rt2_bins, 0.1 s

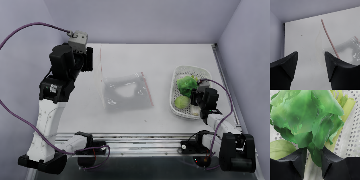R 288 -309 65, 86 6 -51, 10 -99 4, 25. L 296 264 412, 95 -8 -30, -12 -98 -14, 55. Camera -196 51 972, 50 -1 -86, -1 -100 0

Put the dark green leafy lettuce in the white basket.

0 128 128 128 128 128 128 255 128 128 128 128 128 128 85
